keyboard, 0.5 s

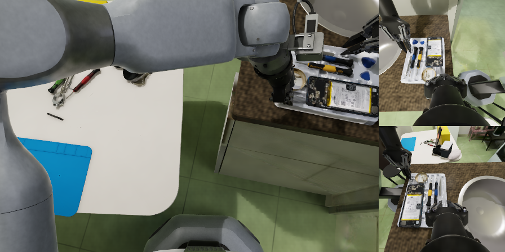R 361 673 416, -47 88 10, 21 0 98, 19. L 212 674 273, 41 91 -10, -21 -1 -98, 4. Camera 850, -4 95 31, 100 4 0

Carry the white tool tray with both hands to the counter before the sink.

R> f4 z15 L> f4 z12
